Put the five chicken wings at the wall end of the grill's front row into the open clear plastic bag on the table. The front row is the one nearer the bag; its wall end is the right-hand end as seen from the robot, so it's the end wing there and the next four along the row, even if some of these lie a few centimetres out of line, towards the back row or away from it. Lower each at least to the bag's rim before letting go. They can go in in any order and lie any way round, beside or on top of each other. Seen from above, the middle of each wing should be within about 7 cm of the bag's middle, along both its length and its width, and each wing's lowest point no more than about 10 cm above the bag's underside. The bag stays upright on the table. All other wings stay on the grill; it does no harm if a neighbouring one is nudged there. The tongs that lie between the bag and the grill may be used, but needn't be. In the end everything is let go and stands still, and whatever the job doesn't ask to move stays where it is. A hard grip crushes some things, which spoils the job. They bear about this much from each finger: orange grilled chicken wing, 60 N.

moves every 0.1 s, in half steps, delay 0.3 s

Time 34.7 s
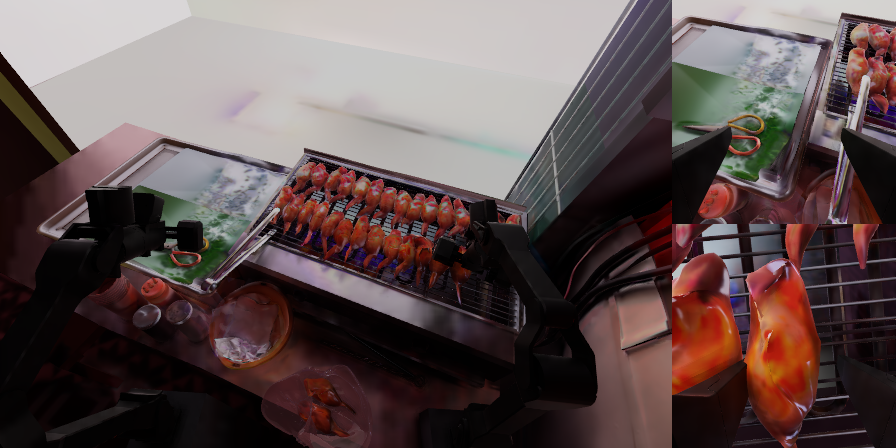C550 R589673354515595526588499453063 L412632358505565576600501493086

hold
hold
R501500498500500500494
R501500498500500500494
R500500500500500500488
R498500499500500500488
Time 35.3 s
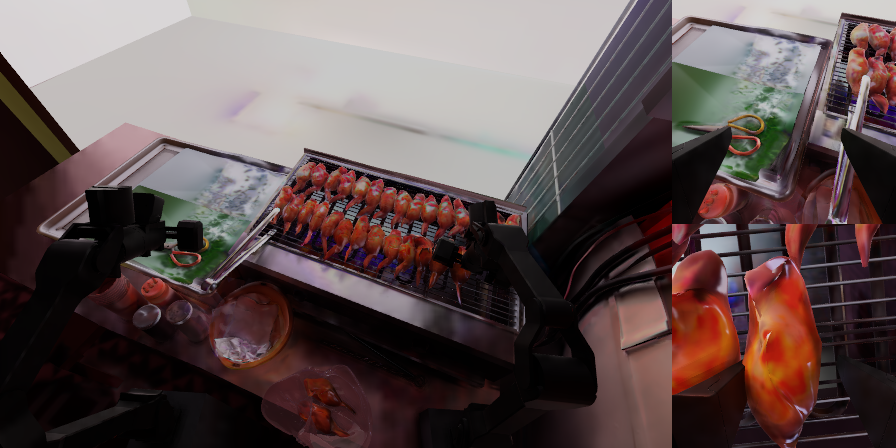C550 R589673354515595526588499453061 L412632358505565576600501493086

R500498500500500500488
R500498500500500500488
R500486500500500500488
R500476500500500500488
R500468500501500498488
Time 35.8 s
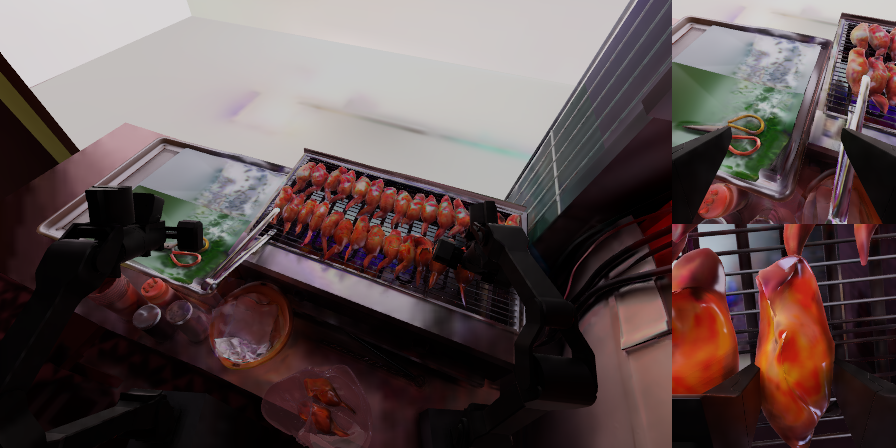C550 R589674353515595526588499453041 L412632358505565576600501493086

R500468500501500498488
R502468501500500500488
R502468501500500500504
R500480500
R499482502
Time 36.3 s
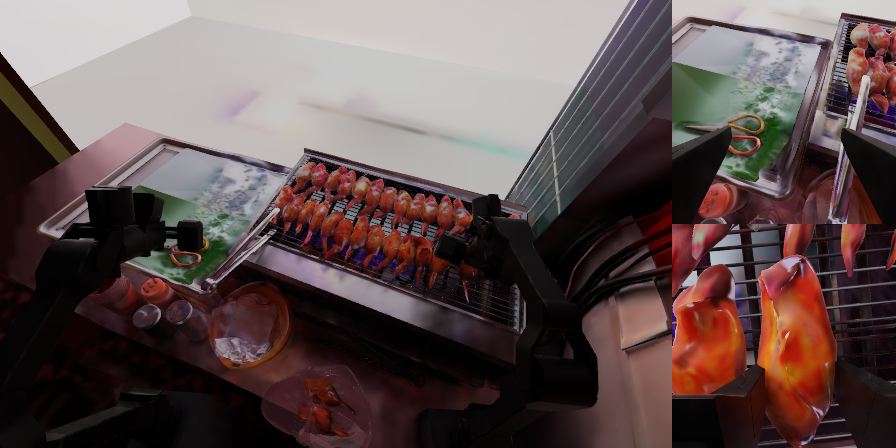C550 R589668353516595526588498453037 L412632358505565576600501493086

R499476502
R500468500
R500468500
R500470500
R500470500
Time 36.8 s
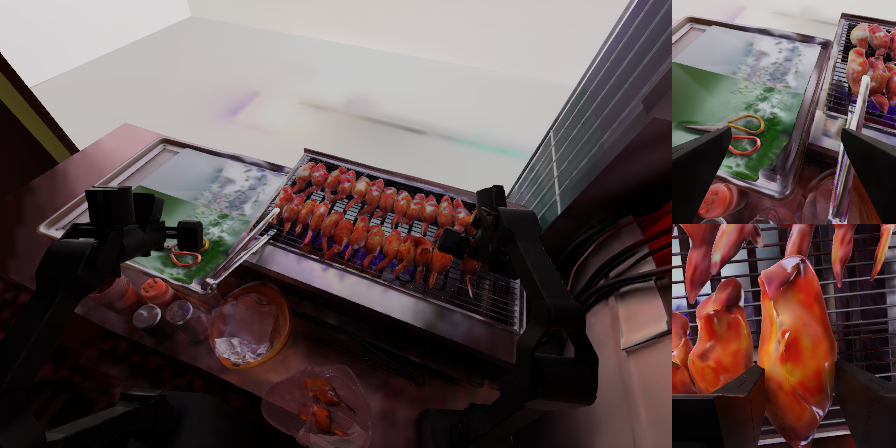C550 R589661354516595526588498453037 L412632358505565576600501493086

R500482500
R500492500
hold
hold
hold
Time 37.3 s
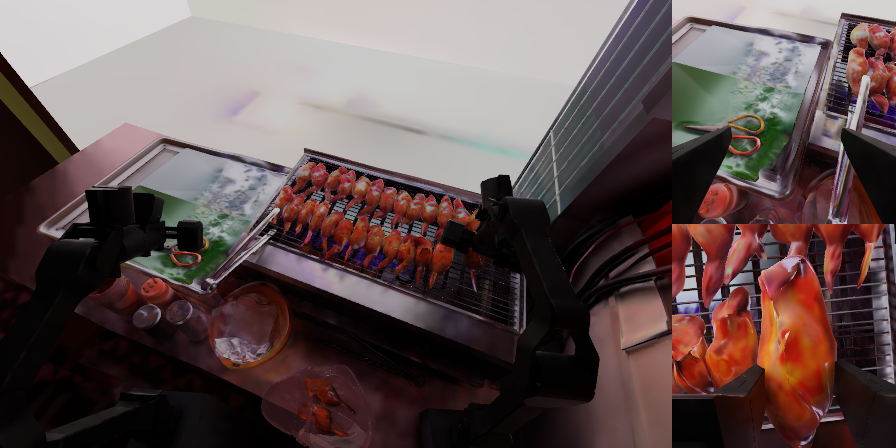C550 R589655354516595526588498453037 L412632358505565576600501493086

R494500500
R479500503500494500500
R454502505502488501500
R431504503500482500500
R408504499500476500500
R390504492500472500500
R376506484500468500500
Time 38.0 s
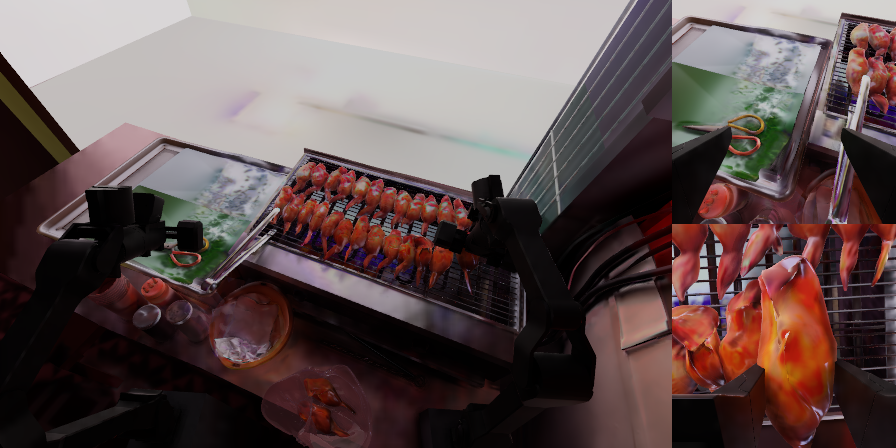C550 R583656354514595527591498458037 L412632358505565576600501493086

R364508474500464500500
R357508460500460500500
R356508446500458500500
R355508432500456500500
R357510418500454500500
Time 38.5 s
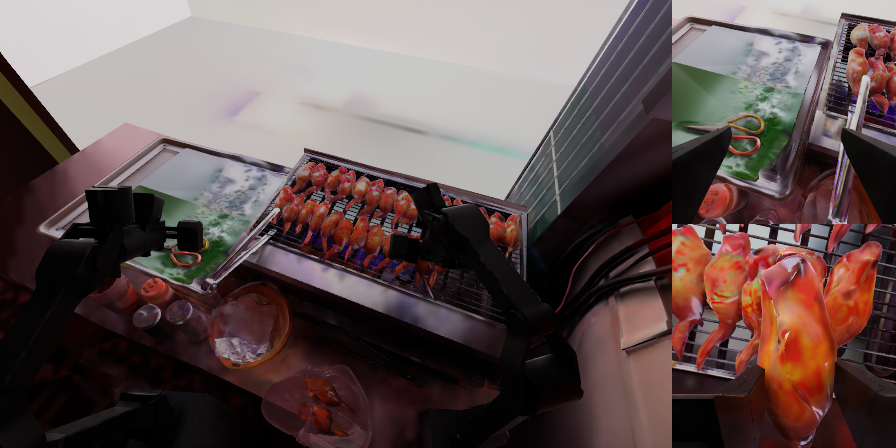C550 R553657350507595530599498485037 L412632358505565576600501493086

R363508405500454500500
R376508392500454500500
R390508386502456501500
R404510382499458502500
R418508381500460500500
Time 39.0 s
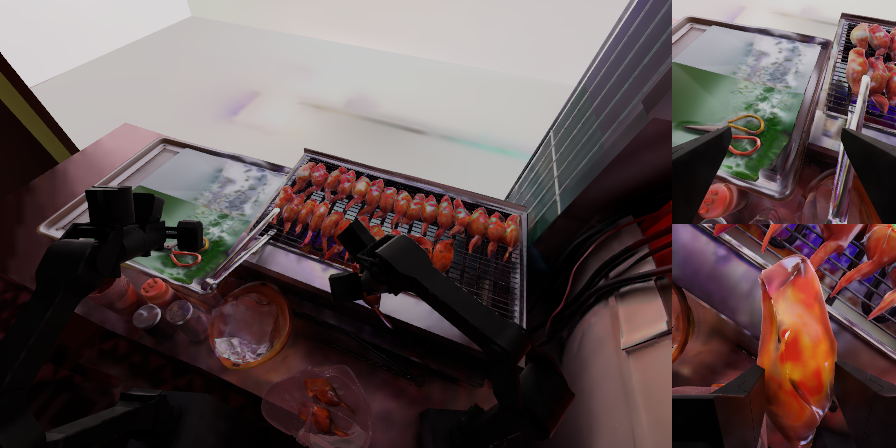C550 R518659330495595530597498524037 L412632358505565576600501493086

R432506383500462500500
R448508389500464500500
R462508401500468500500
R471506414500474500500
R480504429500480500500
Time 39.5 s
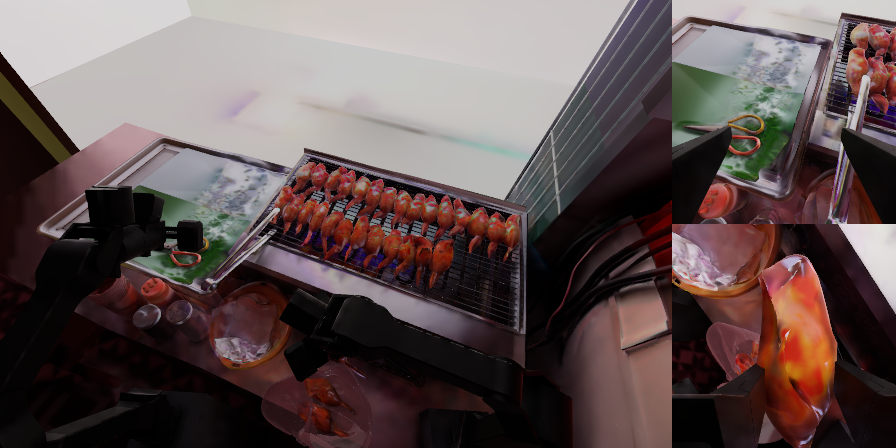C550 R497661301484595526582498557037 L412632358505565576600501493086

R487504448500486500500
R494502471502490501500
R499500489
hold
hold
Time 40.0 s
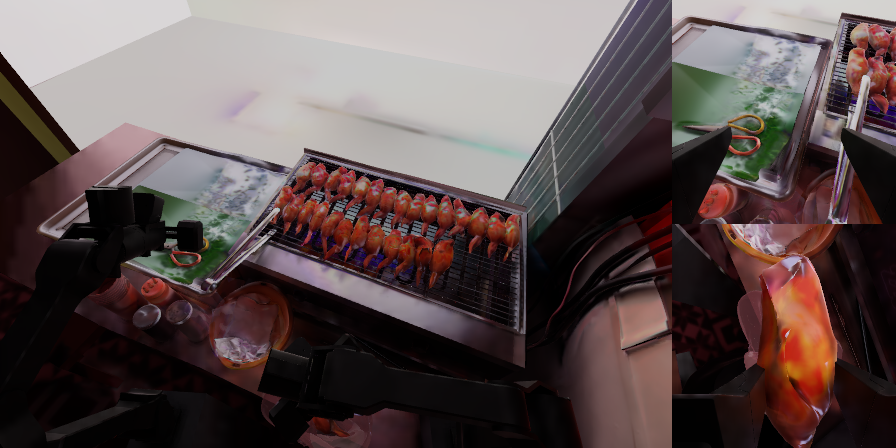C550 R491663282479595523569498572037 L412632358505565576600501493086

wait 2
R497508500
R490526502
R485552502
R483578504
R485596502
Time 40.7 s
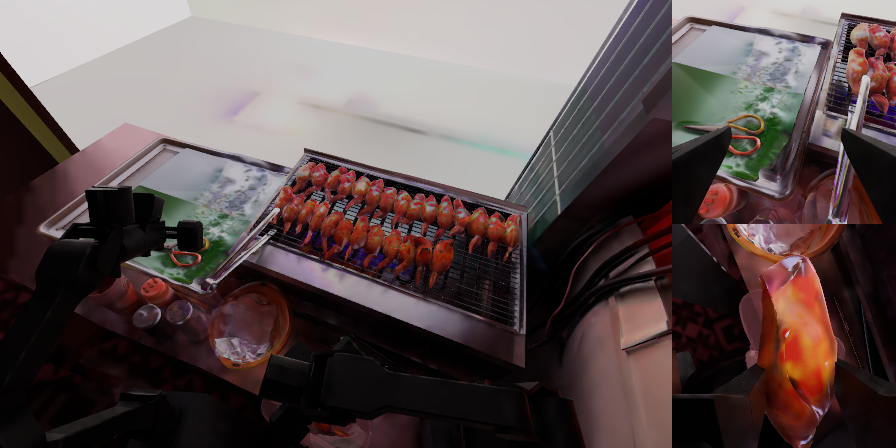C550 R491664282479595523569498572037 L412632358505565576600501493086

R490606502
R499608502
R507604501
R513596498
R517578496
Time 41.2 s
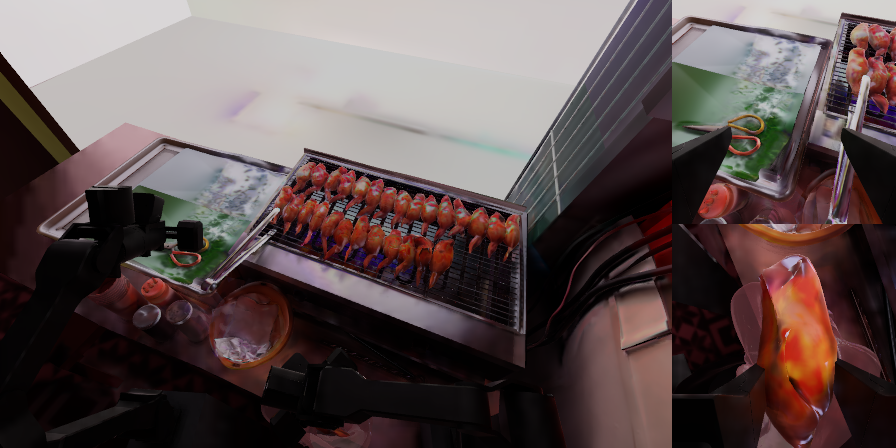C550 R488685283479595523569498572037 L412632358505565576600501493086

R517560496
R510536498
R504516498
hold
hold
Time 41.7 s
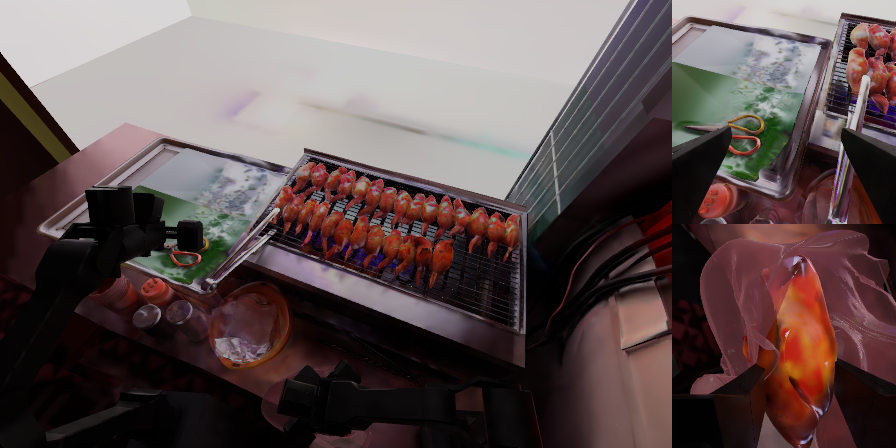C550 R492705282479595523569498572037 L412632358505565576600501493086

hold
hold
R500500500500500500525
R500498500500500500525
R500498500500500500516
hold
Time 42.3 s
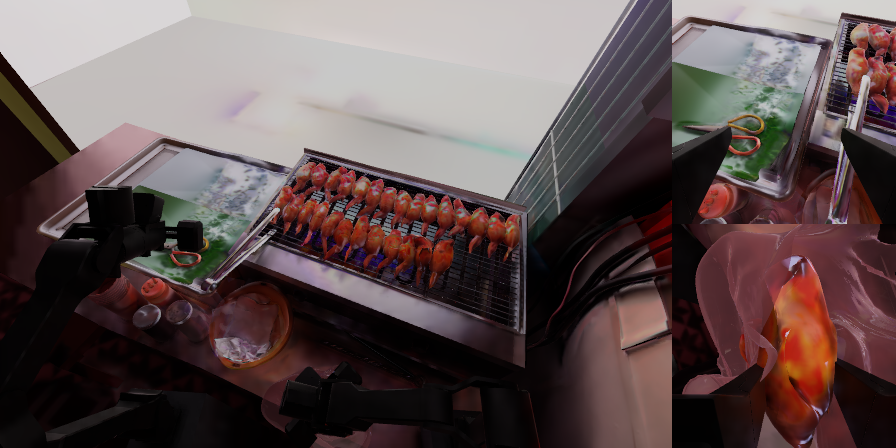C550 R492706282479595523569498572041 L412632358505565576600501493086

hold
hold
hold
R499494502
R492476503
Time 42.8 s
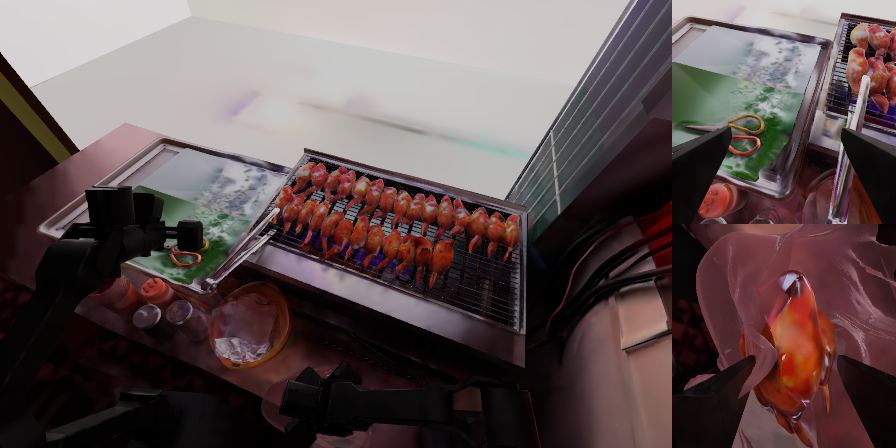C550 R492706282479595523569498572063 L412632358505565576600501493086

R485450505
R482426508
R485406508
R492392506
R502386507
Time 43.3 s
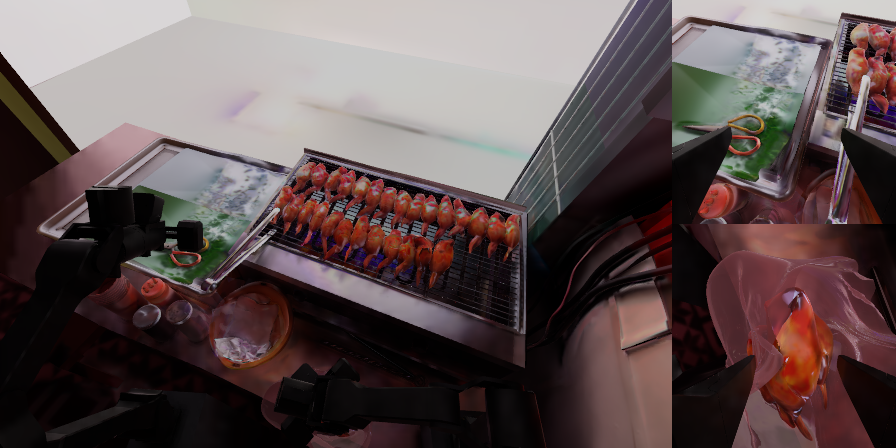C550 R490699283479595523569498572063 L412632358505565576600501493086

R512386505
R520394501
R524408500
R523430498
R514458499
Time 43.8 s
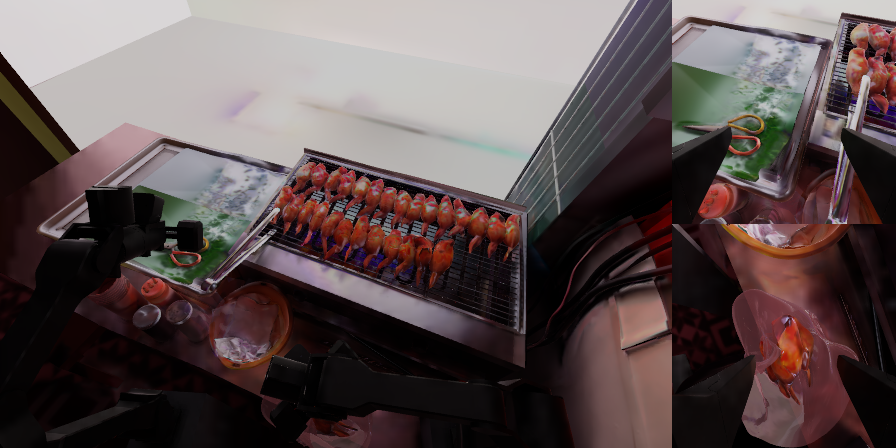C550 R490672285479595523569498572063 L412632358505565576600501493086

R506482500
hold
hold
hold
hold
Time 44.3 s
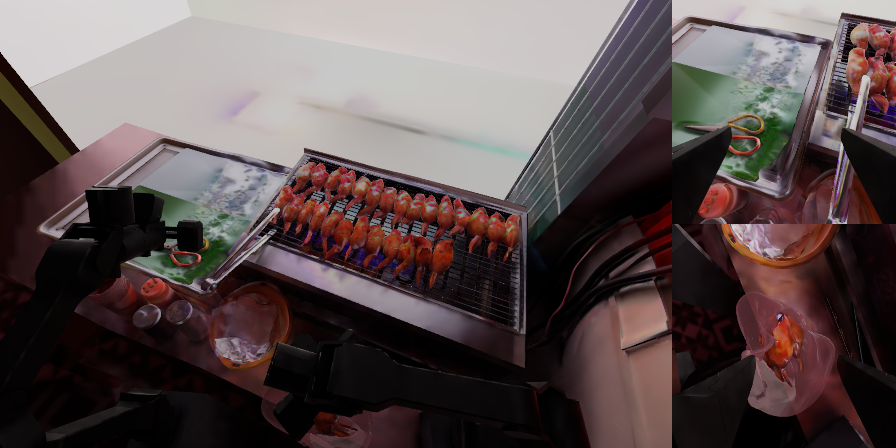C550 R493660284479595523569498572063 L412632358505565576600501493086

R502500507500504500500
R505500525500510500500
R508500555500520500500
R517498584500528500500
R527496606500536500500
R543498625500542500500
R559498636500548500500
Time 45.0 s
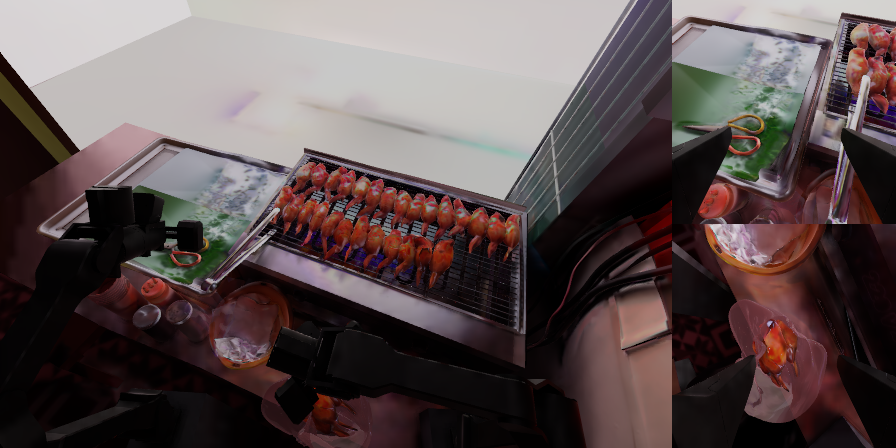C550 R495659292481595525575498566063 L412632358505565576600501493086

R579498646500552500500
R599498648499556502500
R620500642500558500500
R637502632500558500500
R648502616500556500500
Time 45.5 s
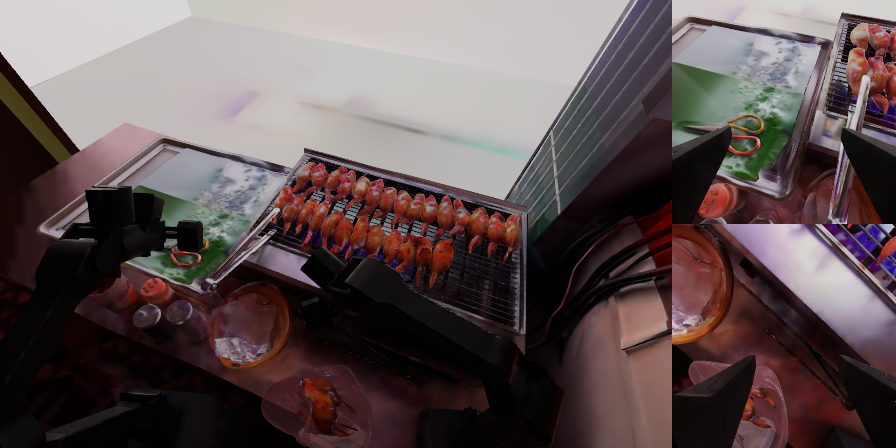C550 R512659329494595531597498526063 L412632358505565576600501493086

R654502600500554500500
R656502583500552500500
R649504563500546500500
R635502543500540500500
R613504529500532500500
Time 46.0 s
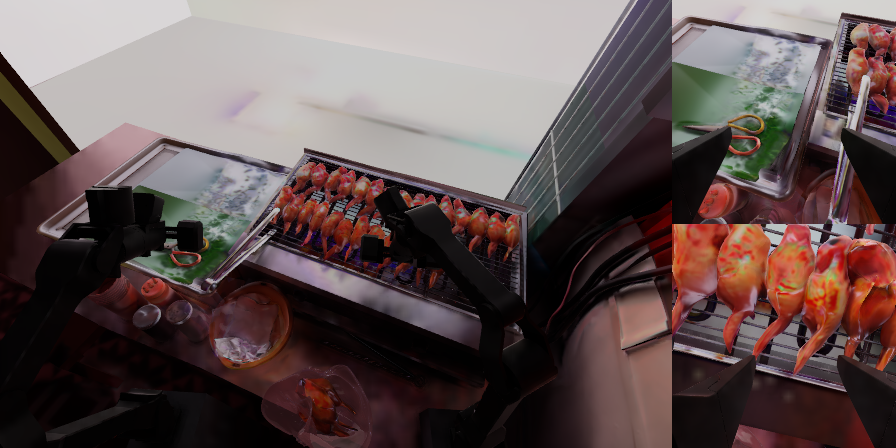C550 R548660357509595530598498478063 L412632358505565576600501493086

R585502518500524500500
R550502509498514499500
R520500504
hold
hold
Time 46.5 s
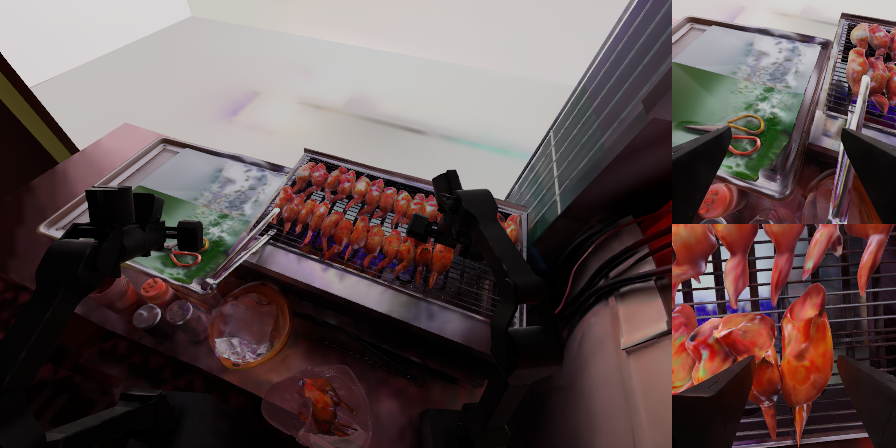C550 R573660364516595527589498454063 L412632358505565576600501493086

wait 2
R505510497502500501506
R515518495502500501506
R519522493
R512516495498498499500
R507516495
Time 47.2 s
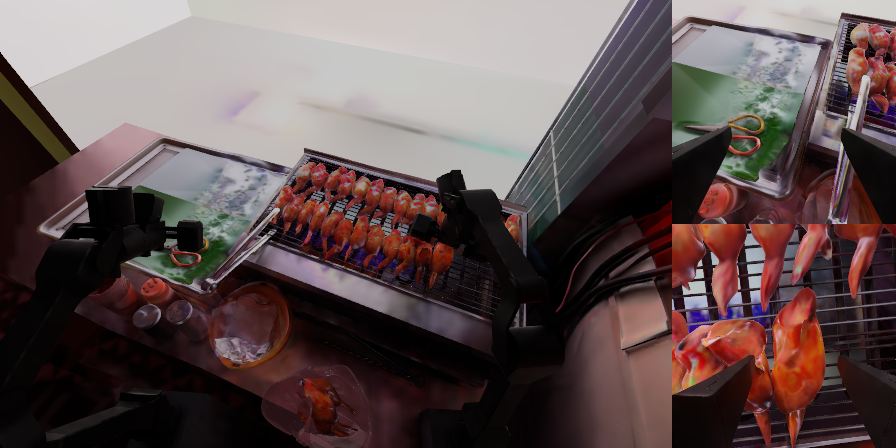C550 R575662363516595527588498453068 L412632358505565576600501493086

R505518497
R504514498
R505510497
R508510494
R508510494
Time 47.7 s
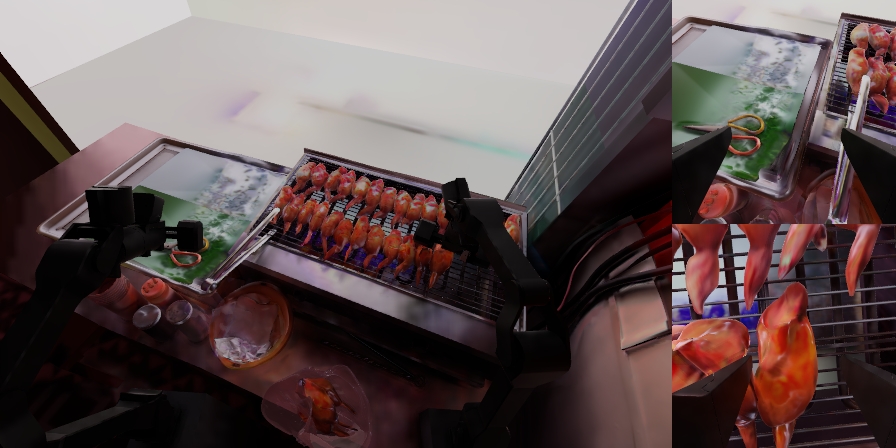C550 R577666363516595526589497454068 L412632358505565576600501493086

R508510494
R507510495
R507512495
R505510497
R503508497
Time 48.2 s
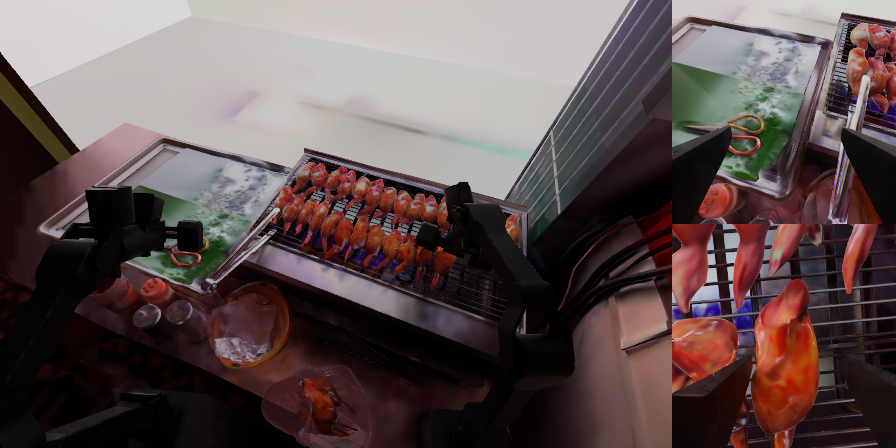C550 R579668362516595527589498454068 L412632358505565576600501493086

R501508498
R501510498
R501510498
R501512498
R501510498
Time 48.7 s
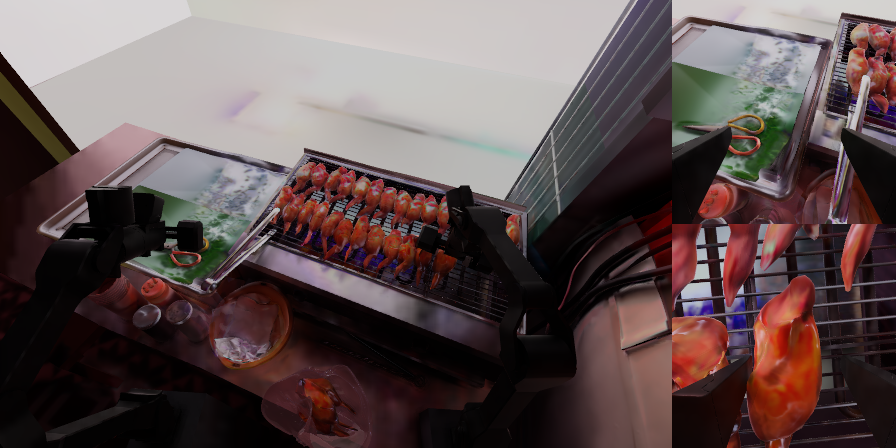C550 R580670361516595527589498454068 L412632358505565576600501493086

R501510498
R501510498
R501510498
R501510498
R501506498
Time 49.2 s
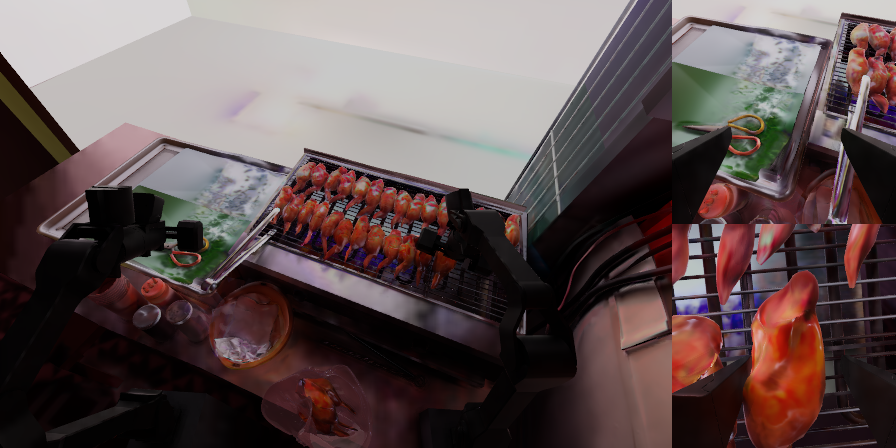C550 R580672361516595527589498454068 L412632358505565576600501493086

R501504498
hold
hold
R500500497500500500494
R500500497500500500494
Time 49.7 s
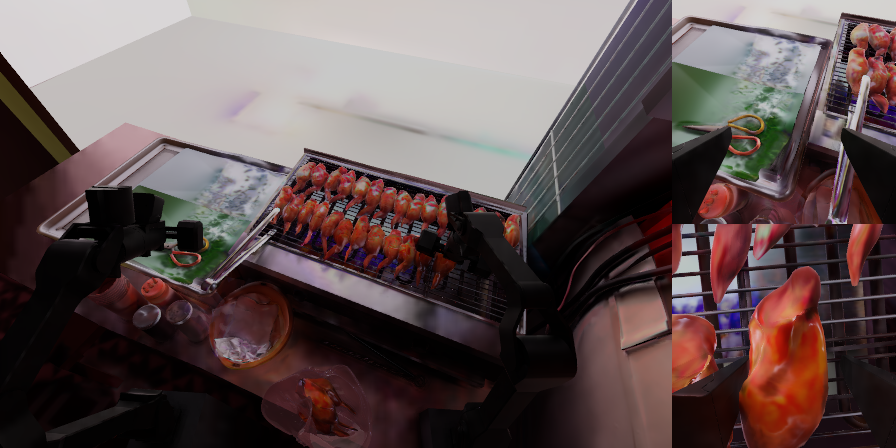C550 R580673361516595527589498454068 L412632358505565576600501493086

R500500500499500502488
R500500500499500502488
R500498500502500501494
R500500500500500500488
R500488500500500500488
R500474500500500500488
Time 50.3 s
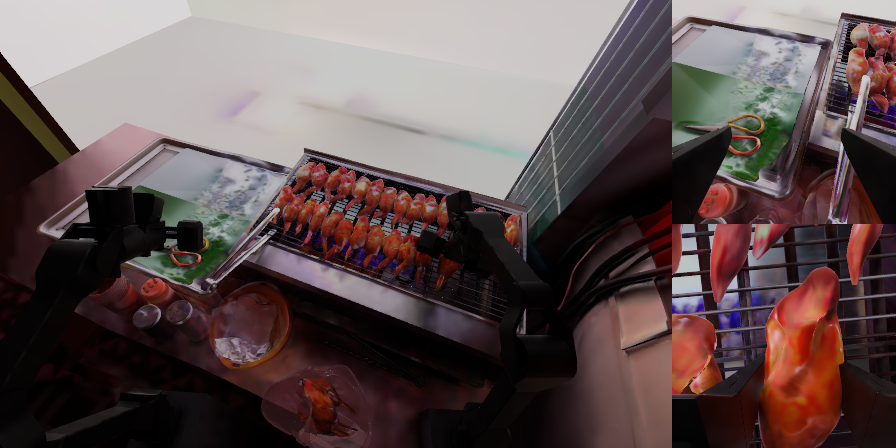C550 R580673361516595526589498454047 L412632358505565576600501493086

R500468500500500500488
R502466501501500498494
R500468500500500500488
R500468500502500501494
R500470500502500501494
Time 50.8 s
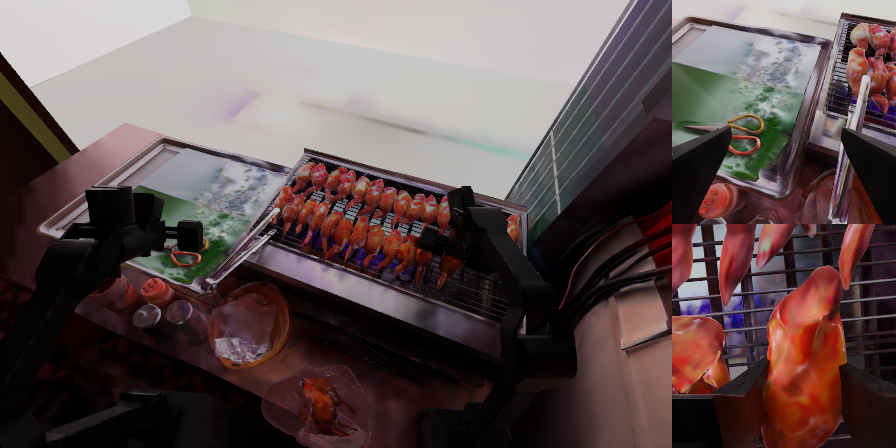C550 R580669361516595526589498454037 L412632358505565576600501493086

R500470500500500500494
R500468500500500500504
R500468500
R502468501
R499468502
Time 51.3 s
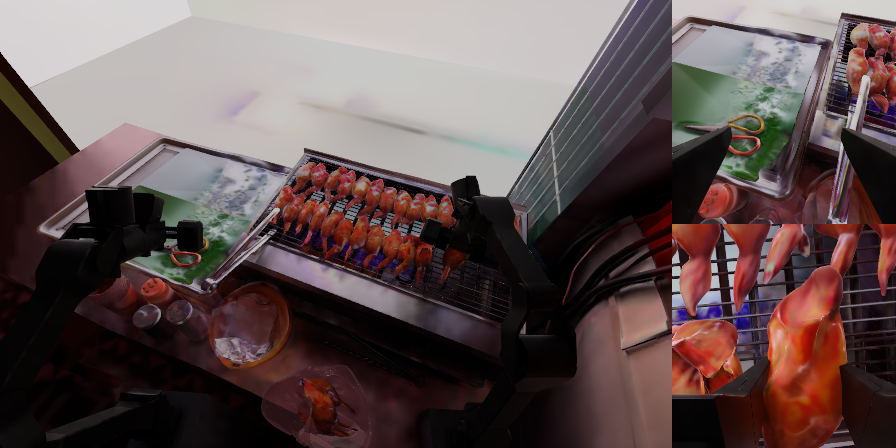C550 R580661361516595526589498454036 L412632358505565576600501493086

R500480500
R501494498
hold
hold
hold
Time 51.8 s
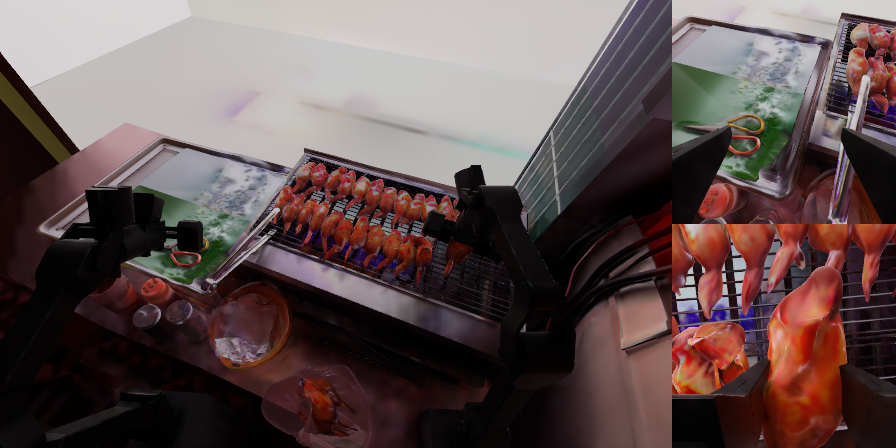C550 R580656361516595526589498454036 L412632358505565576600501493086

hold
R492498501500496500500
R467502498500488500500
R433504495500476500500
R400508487499464502500
R375510476499452502500
R353510459500444500500
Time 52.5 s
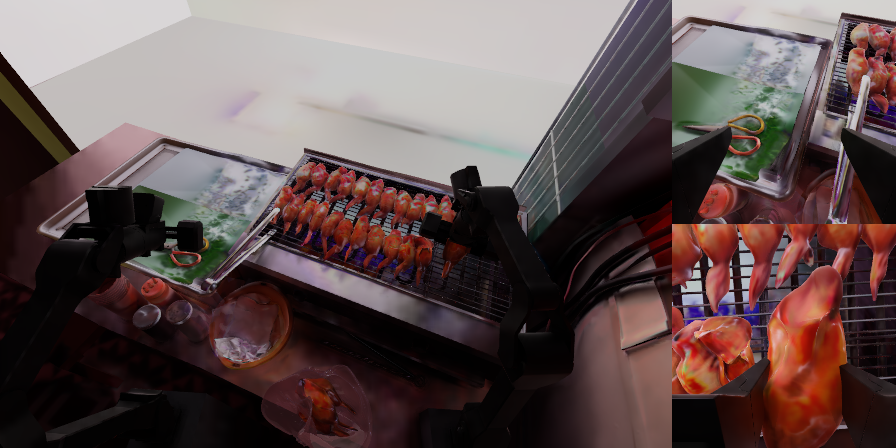C550 R576656361515595527591497459036 L412632358505565576600501493086

R341514441500436500500
R337514422500432500500
R339516405500428500500
R345518386499424502500
R359520369500424500500
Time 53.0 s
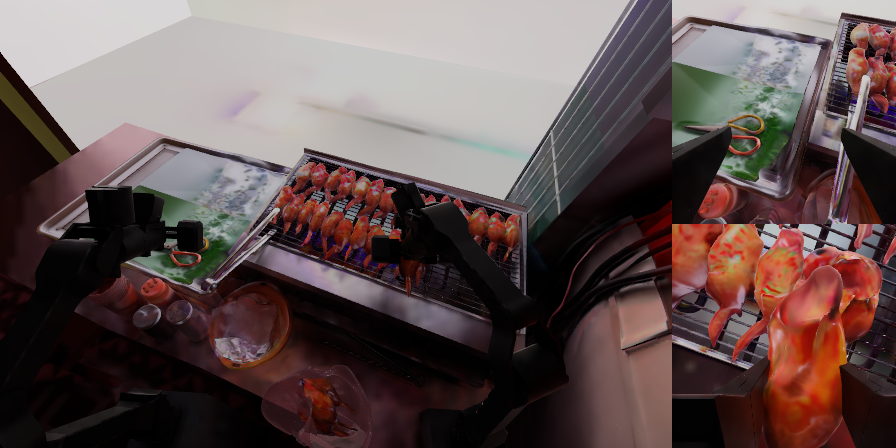C550 R538659349498595530599499510036 L412632358505565576600501493086

R376520360500424500500
R398520355500428500500
R420518361500434500500
R438518367500440500500
R456516382500448500500
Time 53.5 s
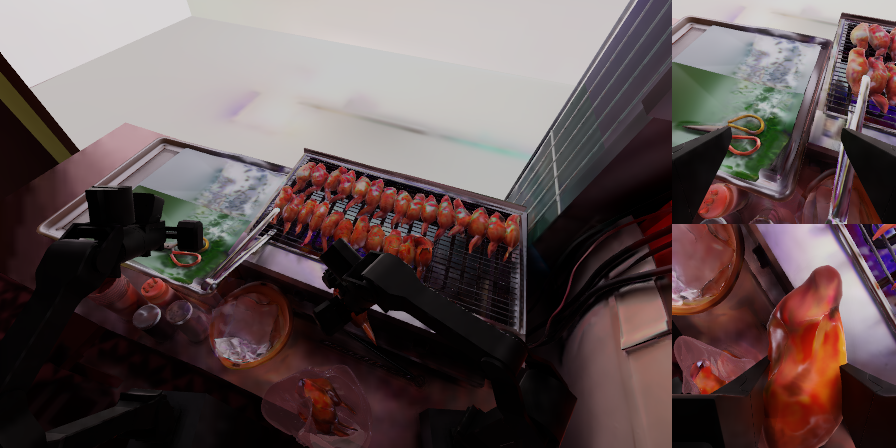C550 R507663320482595524577499564036 L412632358505565576600501493086

R472514401500456500500
R482510426500468500500
R491506458500482500500
R496502483500494500500
hold
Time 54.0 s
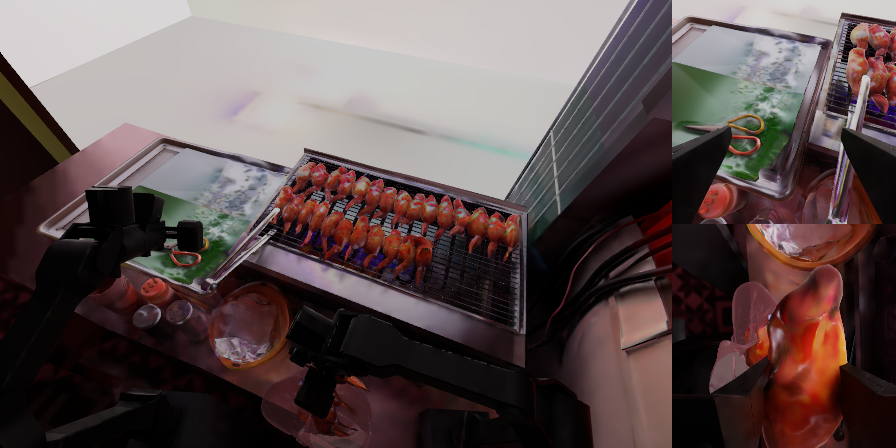C550 R494666289472595512537499593036 L412632358505565576600501493086

hold
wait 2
R499512502
R492538503
R486572504
R486600504
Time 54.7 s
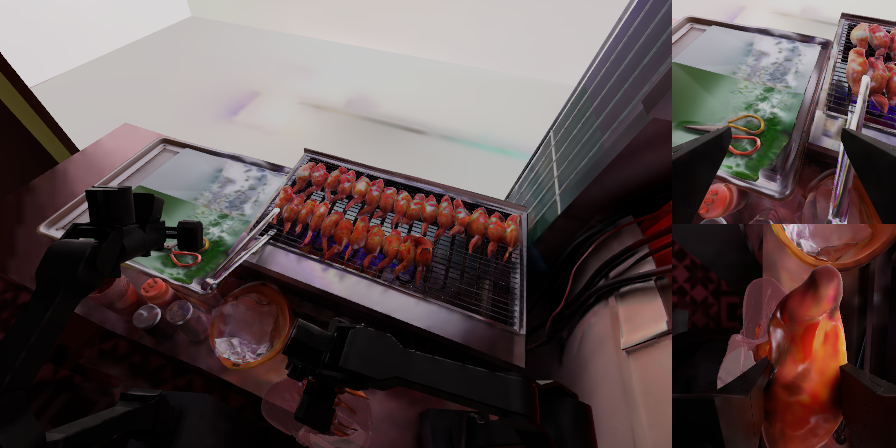C550 R494667287471595511535499594036 L412632358505565576600501493086

R493614502
R503614500
R511604496
R515582495
R512552495
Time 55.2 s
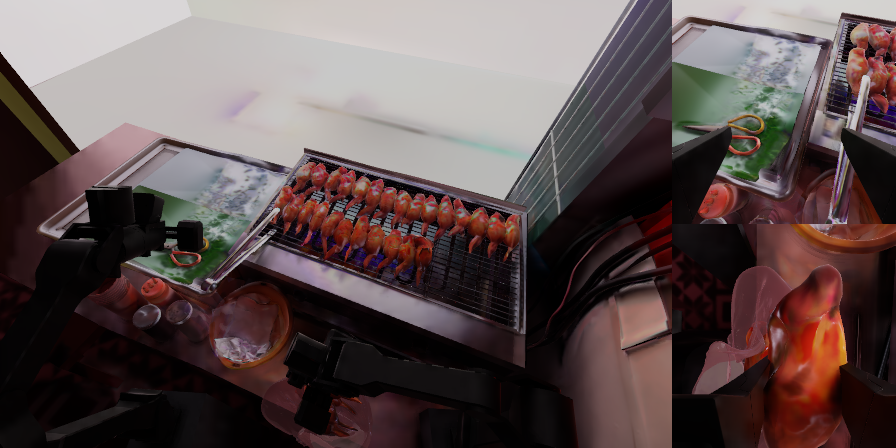C550 R492688288472595511535499594036 L412632358505565576600501493086

R507522498
R503504500
R503502500
hold
hold
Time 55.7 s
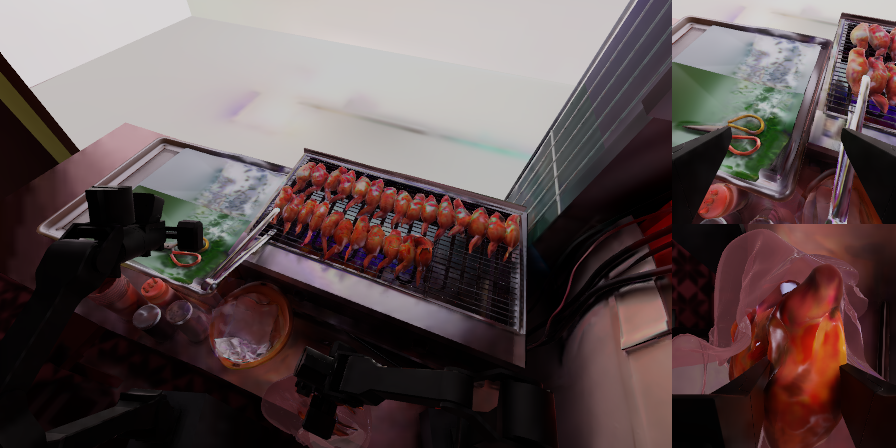C550 R494702287471595512535499594037 L412632358505565576600501493086

R502502501500500500529
R501500498500500500529
R501500498500498500519
hold
hold
hold
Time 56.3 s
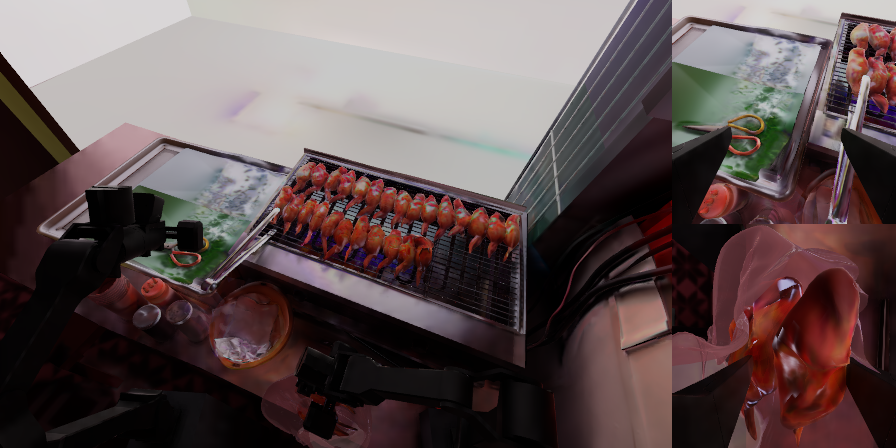C550 R495702287471595512535499594067 L412632358505565576600501493086

hold
R499494502
R493478505
R488454508
R485430511
R487414512
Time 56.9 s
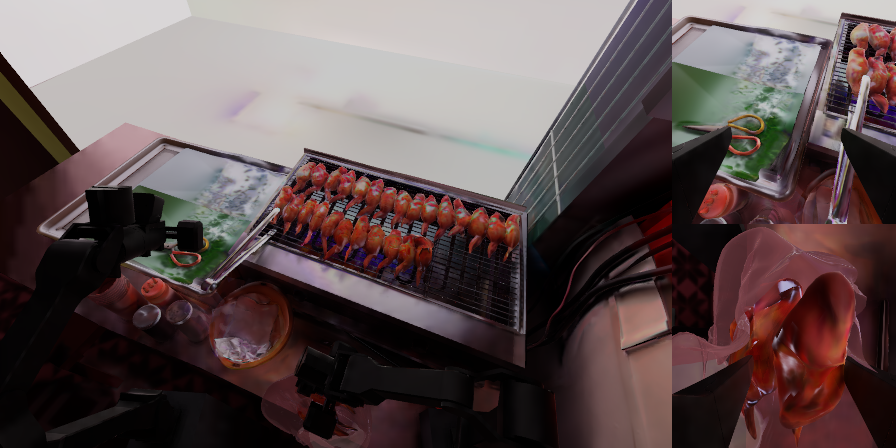C550 R494701287471595511535499594066 L412632358505565576600501493086

R492402512
R501394508
R509394505
R514400502
R518414500
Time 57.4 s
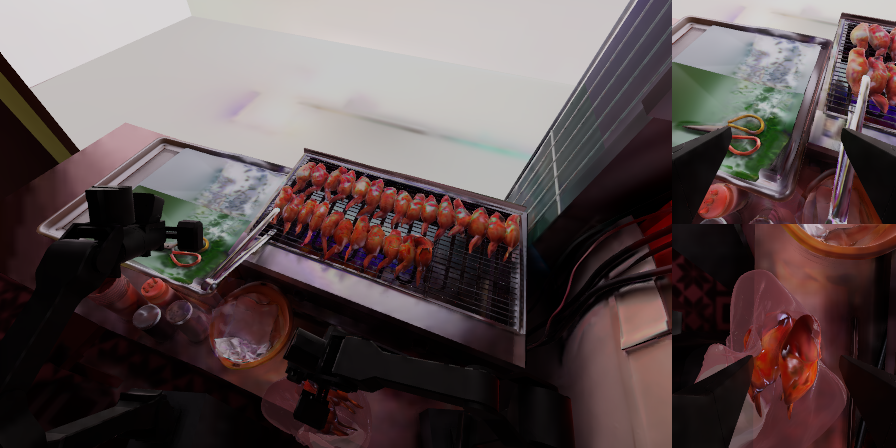C550 R491679290471595511535499594066 L412632358505565576600501493086

R518436497
R513462498
R506484500
R503496500
hold
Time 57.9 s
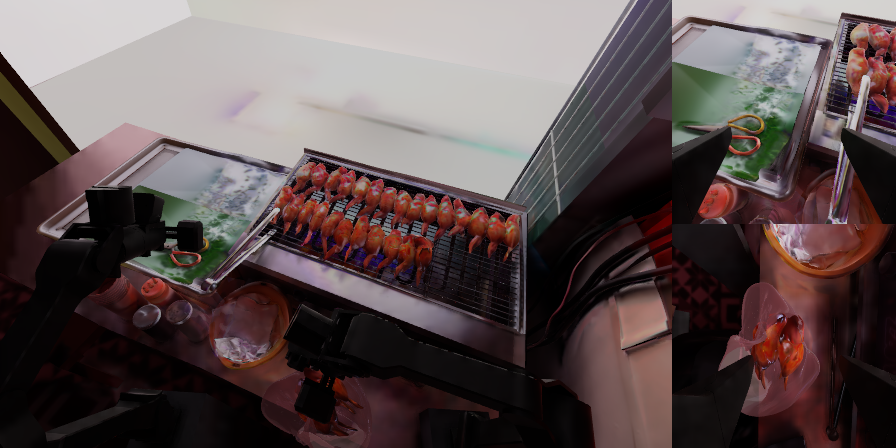C550 R495661290471595511535499594066 L412632358505565576600501493086

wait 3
R501500508498504499500
R505500534500516500500
R513498567500530500500
R524496600500544500500
R538496626500556497500
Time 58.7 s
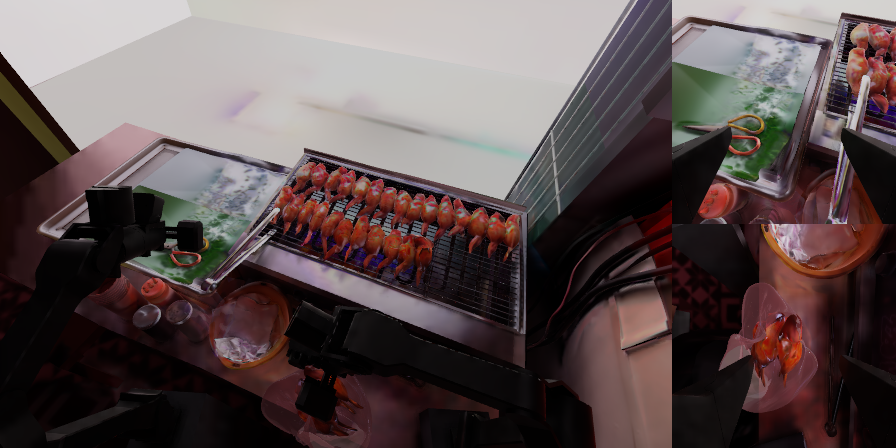C550 R495660292471595512537500593066 L412632358505565576600501493086

R560496645498566499500
R582496656500572500500
R603498659500576500500
R624500653500580500500
R642502642500578500500
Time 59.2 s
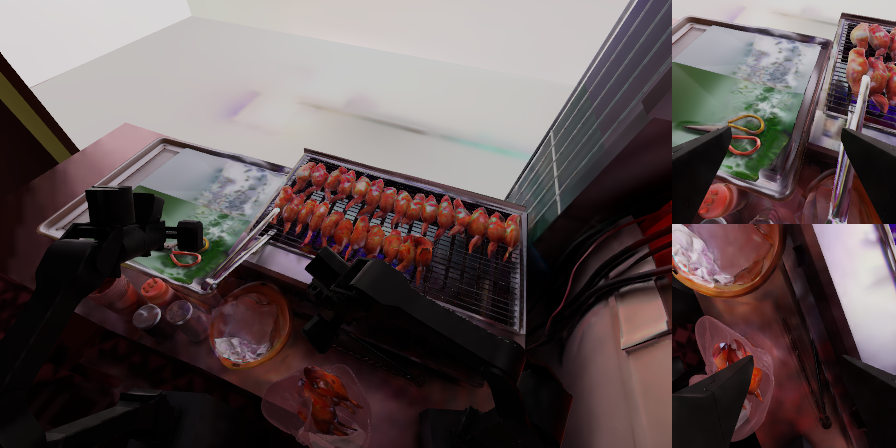C550 R505659320480595522573500568066 L412632358505565576600501493086

R653504623501576498500
R653502601501570498500
R646504579500562500500
R627504558502550501500
R599504539500538500500
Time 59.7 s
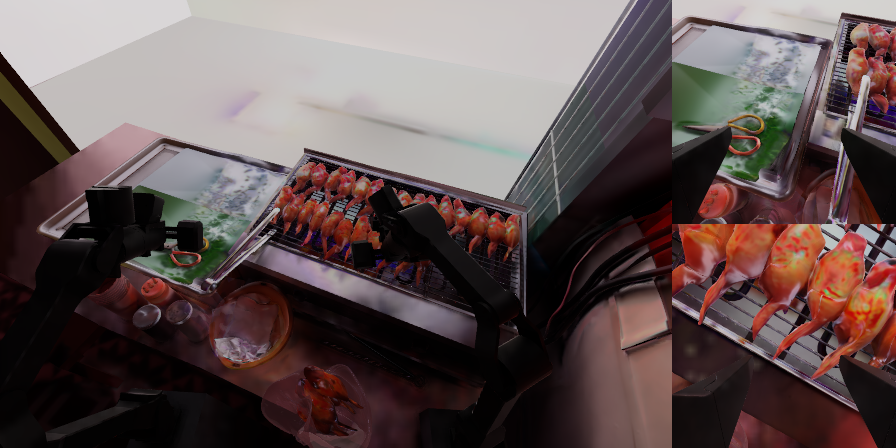C550 R538659355499595530600498508066 L412632358505565576600501493086

R558502522500522500500
R523500510500510500500
hold
hold
hold
